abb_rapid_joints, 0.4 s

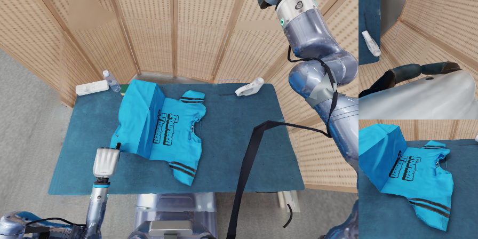R joints 91 -47 11 -44 -46 7 -29, 708 -240 614, 63 -12 -77, 76 27 59, 0, tips 16 100 107, 1 106 146, -5 80 82, -21 79 76, -36 78 70. L joints -20 -90 6 -117 82 105 78, 328 255 207, 55 -4 -84, 83 -9 55, 7, tips -12 98 115, 6 108 146, 12 75 84, 26 81 77, 40 82 66. Camera 227 -18 859, 37 0 -93, 2 -100 1
T_ROB_R: MoveAbsJ [91.1,-47.4,10.7,-44.1,-45.8,7.0,-29.4], vmax, fine, tool0;
T_ROB_R: g_MoveTo 0.0;
T_ROB_R: Set_thumb [15.7,99.7,106.9];
T_ROB_R: Set_index [1.3,106.5,145.7];
T_ROB_R: Set_middle [-5.5,79.8,82.3];
T_ROB_R: Set_ring [-21.3,78.5,76.1];
T_ROB_R: Set_little [-36.0,78.3,70.4];
T_ROB_L: MoveAbsJ [-19.9,-89.8,6.2,-116.9,81.7,105.4,78.4], vmax, fine, tool0;
T_ROB_L: g_MoveTo 7.1;
T_ROB_L: Set_thumb [-11.8,98.2,114.8];
T_ROB_L: Set_index [5.9,107.8,145.5];
T_ROB_L: Set_middle [11.9,74.7,83.9];
T_ROB_L: Set_ring [25.8,81.3,76.7];
T_ROB_L: Set_little [40.4,82.3,66.2];

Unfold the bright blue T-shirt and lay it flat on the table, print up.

T_ROB_R: Set_thumb [15.7,99.6,107.3];
T_ROB_R: Set_index [1.3,106.1,145.5];
T_ROB_R: Set_middle [-5.4,79.8,82.2];
T_ROB_R: Set_little [-35.9,78.4,70.3];
T_ROB_L: MoveAbsJ [-19.5,-89.0,6.9,-116.0,79.6,103.9,76.2], vmax, fine, tool0;
T_ROB_L: g_MoveTo 0.0;
T_ROB_L: Set_thumb [-11.7,98.0,115.4];
T_ROB_L: Set_index [5.9,107.9,145.6];
T_ROB_L: Set_ring [25.8,81.2,76.8];
